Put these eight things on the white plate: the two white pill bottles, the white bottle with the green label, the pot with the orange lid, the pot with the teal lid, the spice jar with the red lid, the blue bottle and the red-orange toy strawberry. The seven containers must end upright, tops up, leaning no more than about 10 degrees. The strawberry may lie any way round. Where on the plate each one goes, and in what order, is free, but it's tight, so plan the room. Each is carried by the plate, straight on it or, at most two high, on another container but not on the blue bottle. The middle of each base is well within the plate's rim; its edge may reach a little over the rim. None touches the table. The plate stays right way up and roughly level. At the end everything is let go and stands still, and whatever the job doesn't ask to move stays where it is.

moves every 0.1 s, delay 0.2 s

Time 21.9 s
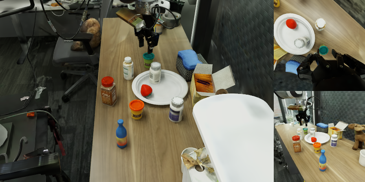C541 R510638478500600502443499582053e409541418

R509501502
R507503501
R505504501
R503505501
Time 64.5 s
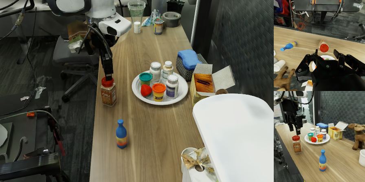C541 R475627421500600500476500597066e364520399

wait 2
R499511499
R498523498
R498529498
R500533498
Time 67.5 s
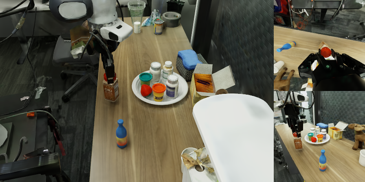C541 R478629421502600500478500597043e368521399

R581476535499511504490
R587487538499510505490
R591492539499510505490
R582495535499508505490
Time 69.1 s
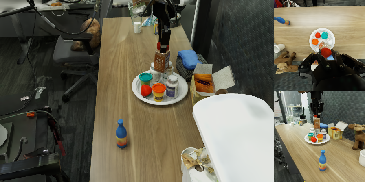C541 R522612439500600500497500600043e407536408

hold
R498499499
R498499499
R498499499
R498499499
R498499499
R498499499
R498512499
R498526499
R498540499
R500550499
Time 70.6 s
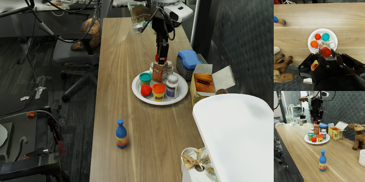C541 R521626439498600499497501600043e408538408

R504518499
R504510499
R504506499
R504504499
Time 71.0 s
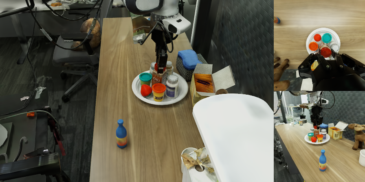C541 R521634439498600499497501600043e410539408

R504504499
R502504499
R501503499
hold
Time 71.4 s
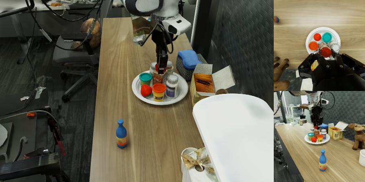C541 R522635439499600500497500600043e410539408

hold
hold
hold
hold
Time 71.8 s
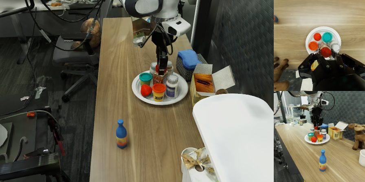C541 R522636439500600500497500600043e410539408

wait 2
R500498500500499500514
R499498500500499500514
R499485498500499500514
R498472497500499500507
R488462479
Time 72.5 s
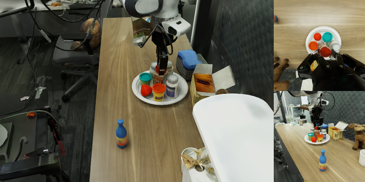C541 R522635439500600500497500600053e410539408

R478456462
R465465440500498502500
R455477425501497503500
R446492418501496503500
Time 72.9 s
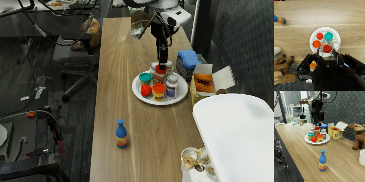C541 R521625433503600499498501600057e405535406

R443501418502496503500
R443505422503495502500
R445506426504495501500
R447506428504495500500
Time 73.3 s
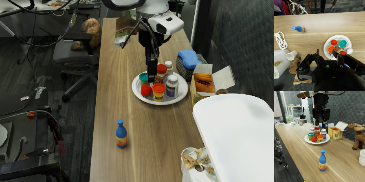C541 R509620406500600497498503600057e392528399

R449505429504496499500
R457509442504496499500
R465513453504496499500
R479511476504496499500
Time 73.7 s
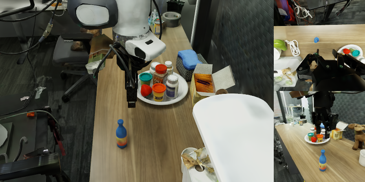C541 R495622380499600497496503600057e381523395

R490507493503497498500
R498503504503497498500
R501500507503497498500
R502499507503497499500
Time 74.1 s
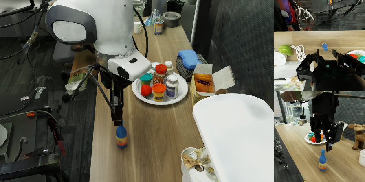C541 R487625370499600498496502600057e376522393

R502499507503497499500
R502499506503498499500
R502500504
R501500503
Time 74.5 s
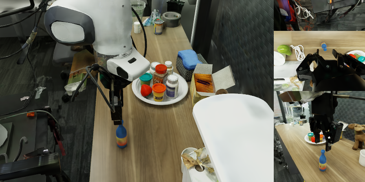C541 R487625371500600499494501600057e375522393

hold
hold
hold
hold
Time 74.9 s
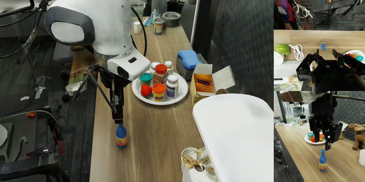C541 R487625372500600500493500600057e375522393

hold
R501512499499500500482
R502523498499500500482
R502528498500500501485
R502530498500500501494
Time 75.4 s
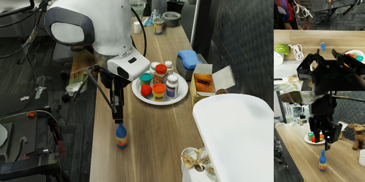C541 R487627372501600500493500600044e376522393

R503522498
R504514497
R504507497
R504503497
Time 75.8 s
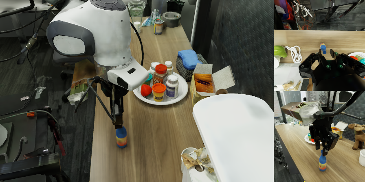C541 R487633372501600500493500600038e377523393

R504502497
R503502497
R503502497
R504502498
R504501499
R503500500
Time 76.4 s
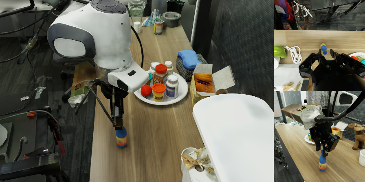C541 R487634372500600500493500600038e378523393

R502500500
hold
hold
hold
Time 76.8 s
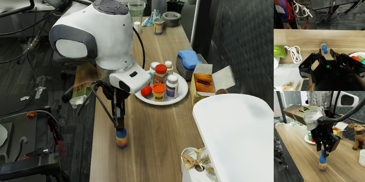C541 R488634371500600500493500600038e379523393

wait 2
R499499501500500500462
R499499501500500500462
R499499501500500500465
R499499501500500500474
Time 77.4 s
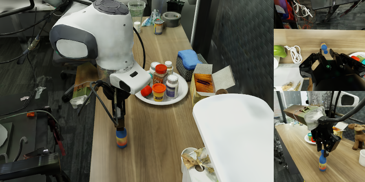C541 R488634371500600500493500600031e379523393

R501491504500500500483
R504483507500501500485
R515473524500502501485
R524466539500504501485
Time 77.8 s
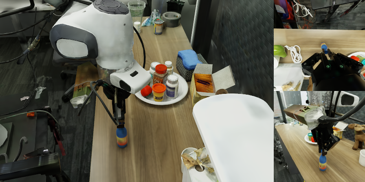C541 R489634372501600500493500600015e379523393

R533460554500508501490
R540460561499510501490
R544461563499512502490
R547463562499513502490
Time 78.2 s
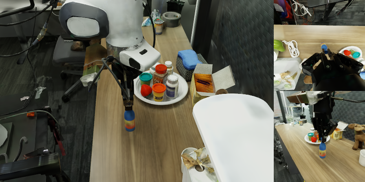C541 R496623383502600501494499600015e380523394

R549465560499514503490
R550466559499515503490
R552468560499515503490
R553470561499515502490
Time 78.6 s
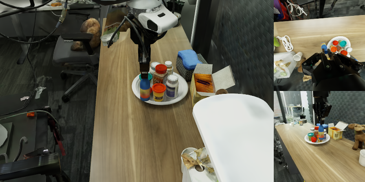C541 R508611403502600501503499600015e388526398

R555476563498515502490
R557482565498514502490
R555501559497513502490
R552517553497512502490
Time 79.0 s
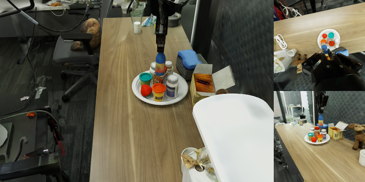C541 R521601423502600502514497599015e401533403

R541535535496511501490
R530544519496509501490
R518533505496507501490
R512517498496506499490
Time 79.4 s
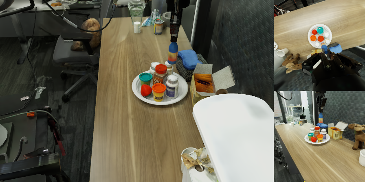C541 R533605440500600503522497598015e416545409

R509503496496505498490
R507497496496505497490
R506497495496504498490
R504500495496504498490
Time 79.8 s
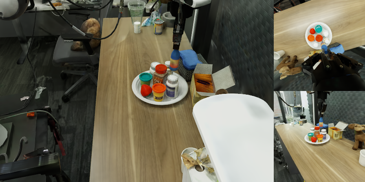C541 R535612442498600503524497597015e420550411

R503501496496503499490
R502502498497502499490
R502502500
R502502500
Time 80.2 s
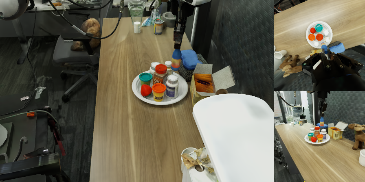C541 R536611441500600501527499596015e420550411

R502501499
R502500498
hold
hold
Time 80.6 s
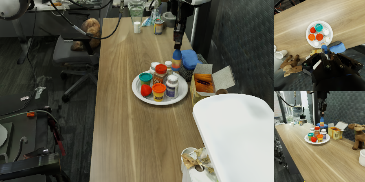C541 R536611441500600500528500596015e420550411

hold
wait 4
R499513500
R500526500
R499539500
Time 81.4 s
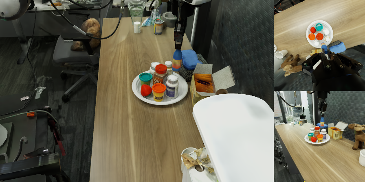C541 R537611440500600500528500596015e421550412

R497548500
R495547499
R493543499
R493532498
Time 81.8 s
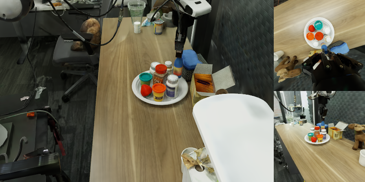C541 R538622441501600500528500596015e421551412

R492524498
R493513498
R493506499
R493502499
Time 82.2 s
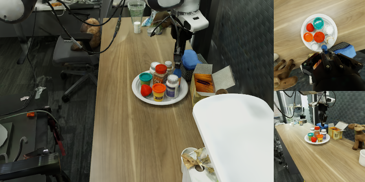C541 R538632441500600499528500596015e422552412

R493500499
R493500499
R493499499
R493499499
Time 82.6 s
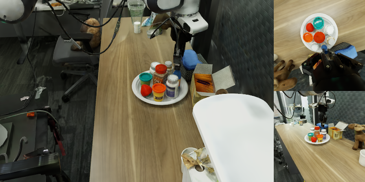C541 R538634441501600500528500596015e422552412

R495499499
R497498500
R499498500
hold
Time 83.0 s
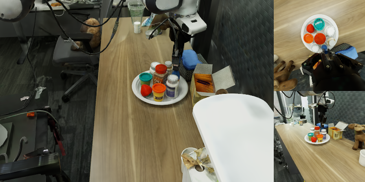C541 R537634441500600499527501596015e421551412

hold
hold
hold
hold
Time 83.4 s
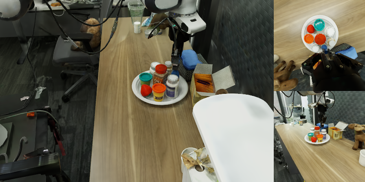C541 R536633440500600499527501596015e421550411

R501500501501500500540
R501500501501500500540
R496496500501500500540
R490492499500500500540
R475480497500500501540
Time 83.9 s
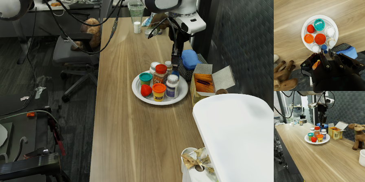C541 R537633440500600499527500596029e420550411

R462469496500500501540
R447457494501500500532
R435450493501500500524
R435454494501500501516
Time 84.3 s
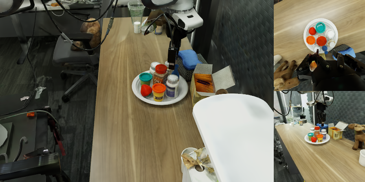C541 R532628439500600499527501596063e416545410

R439460495501501501507
R456477497
R471490499
R483499501
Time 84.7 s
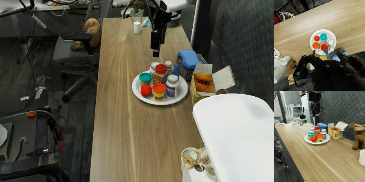C541 R518614437502600500526500596083e402533407

R491503503
R495502504
R497500504
R499499504
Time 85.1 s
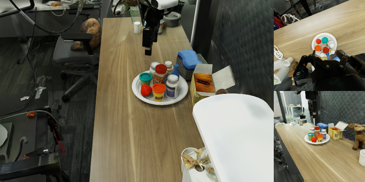C541 R513613436501600499526501596083e397530406

R499498503
R499498502
hold
hold
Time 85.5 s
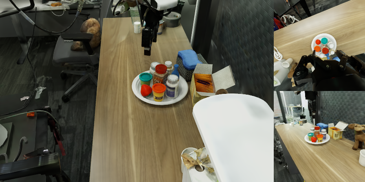C541 R512613437500600500527500596083e397530406

hold
hold
hold
hold
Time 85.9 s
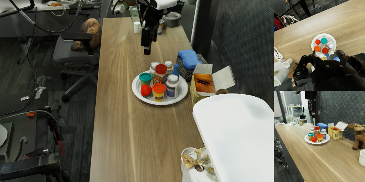C541 R512613437500600500528500596083e397530406

hold
hold
hold
hold
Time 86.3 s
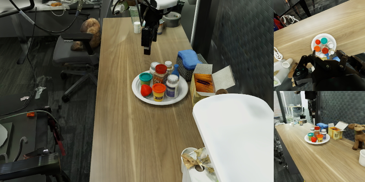C541 R512613437500600500528500596083e397530406

hold
hold
hold
hold
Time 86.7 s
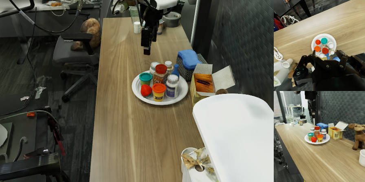C541 R512613437500600500528500596083e397530406

hold
hold
hold
hold
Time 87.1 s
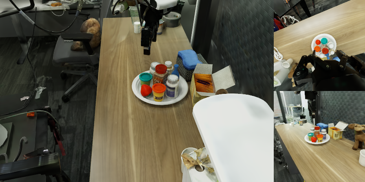C541 R512613437500600500528500596083e397530406

done
